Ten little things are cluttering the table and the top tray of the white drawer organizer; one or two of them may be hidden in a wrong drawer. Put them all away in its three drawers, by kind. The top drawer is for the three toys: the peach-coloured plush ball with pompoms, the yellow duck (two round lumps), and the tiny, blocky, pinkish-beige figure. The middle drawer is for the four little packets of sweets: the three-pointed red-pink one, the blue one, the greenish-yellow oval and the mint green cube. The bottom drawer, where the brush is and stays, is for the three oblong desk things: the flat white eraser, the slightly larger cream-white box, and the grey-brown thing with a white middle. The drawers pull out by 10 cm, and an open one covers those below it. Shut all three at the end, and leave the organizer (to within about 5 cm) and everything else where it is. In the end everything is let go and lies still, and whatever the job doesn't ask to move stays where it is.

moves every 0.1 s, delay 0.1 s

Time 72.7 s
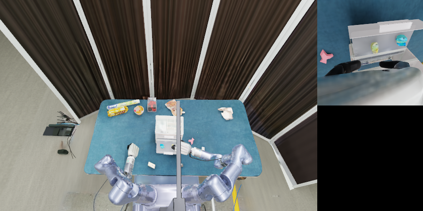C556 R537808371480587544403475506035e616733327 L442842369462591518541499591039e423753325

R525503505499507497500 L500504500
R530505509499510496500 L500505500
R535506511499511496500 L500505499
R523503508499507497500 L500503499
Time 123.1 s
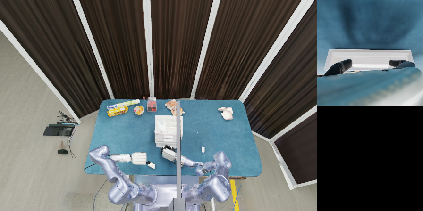C556 R516834372501575566400500502069e597758328 L472820346527596510596474487047e420734334

R501500487491501500490
R501500482489501500490
R501500483489500500490
R501501491494500500490
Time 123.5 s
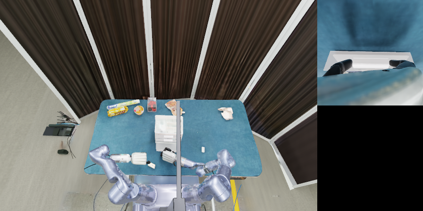C556 R516834367502582557400500503069e600755329 L472820346527596510596474487047e420734334

R501500493495500500490
R500500491494500500490
R500500491495501500490
R500500492495501501490
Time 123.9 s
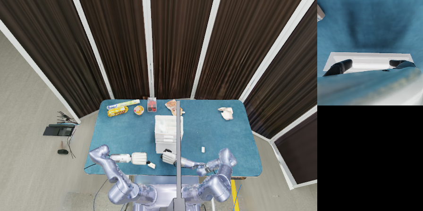C556 R516834363502587550400500502069e602752330 L472820346527596510596474487047e420734334

R500501493495500501490
R500500494496500500490
R500500493496500500490
R500500494497500500490
